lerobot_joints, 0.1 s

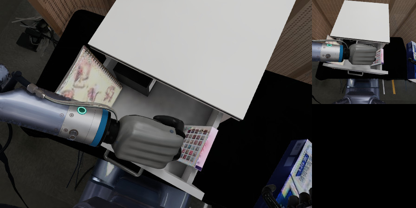R joints 8 9 23 -78 -119 111 37, 279 -304 605, 24 7 -97, 40 90 17, 51, tips -9 95 121, -21 136 143, -21 85 84, -35 80 71, -51 87 61. L joints -91 -30 -47 -74 1 -59 84, 322 -34 599, 44 -2 -90, -12 -99 -4, 53, tips -16 97 121, -8 139 138, 6 84 83, 22 84 71, 39 90 64. Camera 267 -44 1050, 22 8 -97, 35 -94 0
{"right_j1.pos": 7.9, "right_j2.pos": 8.6, "right_j3.pos": 22.6, "right_j4.pos": -78.2, "right_j5.pos": -119.3, "right_j6.pos": 111.5, "right_j7.pos": 36.7, "right_grip.pos": 53, "right_thumb_x.pos": -8.7, "right_thumb_y.pos": 94.6, "right_thumb_z.pos": 120.7, "right_index_x.pos": -20.6, "right_index_y.pos": 135.8, "right_index_z.pos": 142.6, "right_middle_x.pos": -20.7, "right_middle_y.pos": 85.4, "right_middle_z.pos": 84.0, "right_ring_x.pos": -34.9, "right_ring_y.pos": 80.5, "right_ring_z.pos": 71.4, "right_little_x.pos": -51.0, "right_little_y.pos": 87.5, "right_little_z.pos": 60.7, "left_j1.pos": -91.4, "left_j2.pos": -29.6, "left_j3.pos": -47.3, "left_j4.pos": -73.7, "left_j5.pos": 0.6, "left_j6.pos": -58.9, "left_j7.pos": 84.2, "left_grip.pos": 56, "left_thumb_x.pos": -16.4, "left_thumb_y.pos": 96.8, "left_thumb_z.pos": 120.8, "left_index_x.pos": -8.4, "left_index_y.pos": 139.0, "left_index_z.pos": 138.5, "left_middle_x.pos": 6.3, "left_middle_y.pos": 83.7, "left_middle_z.pos": 83.2, "left_ring_x.pos": 22.4, "left_ring_y.pos": 84.2, "left_ring_z.pos": 70.9, "left_little_x.pos": 39.4, "left_little_y.pos": 90.1, "left_little_z.pos": 63.7}

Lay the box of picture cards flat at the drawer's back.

{"right_j1.pos": 7.9, "right_j2.pos": 8.6, "right_j3.pos": 22.6, "right_j4.pos": -78.2, "right_j5.pos": -119.3, "right_j6.pos": 111.5, "right_j7.pos": 36.7, "right_grip.pos": 33, "right_thumb_x.pos": -8.8, "right_thumb_y.pos": 94.5, "right_thumb_z.pos": 120.9, "right_index_x.pos": -20.6, "right_index_y.pos": 135.6, "right_index_z.pos": 142.6, "right_middle_x.pos": -20.7, "right_middle_y.pos": 85.4, "right_middle_z.pos": 84.0, "right_ring_x.pos": -34.9, "right_ring_y.pos": 80.5, "right_ring_z.pos": 71.4, "right_little_x.pos": -51.0, "right_little_y.pos": 87.5, "right_little_z.pos": 60.7, "left_j1.pos": -101.0, "left_j2.pos": -34.1, "left_j3.pos": -44.0, "left_j4.pos": -71.2, "left_j5.pos": 6.4, "left_j6.pos": -55.7, "left_j7.pos": 78.0, "left_grip.pos": 53, "left_thumb_x.pos": -16.4, "left_thumb_y.pos": 96.7, "left_thumb_z.pos": 120.9, "left_index_x.pos": -8.4, "left_index_y.pos": 139.1, "left_index_z.pos": 138.5, "left_middle_x.pos": 6.3, "left_middle_y.pos": 83.7, "left_middle_z.pos": 83.2, "left_ring_x.pos": 22.4, "left_ring_y.pos": 84.2, "left_ring_z.pos": 70.9, "left_little_x.pos": 39.4, "left_little_y.pos": 90.1, "left_little_z.pos": 63.7}
